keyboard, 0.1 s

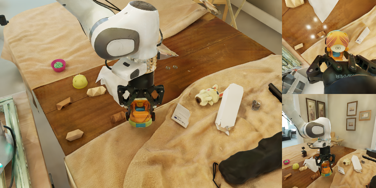R -1 674 569, -2 99 -15, 100 3 3, 65. Camera 777, 0 72 69, 100 0 0

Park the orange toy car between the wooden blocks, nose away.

> a7 w3 e2 x40
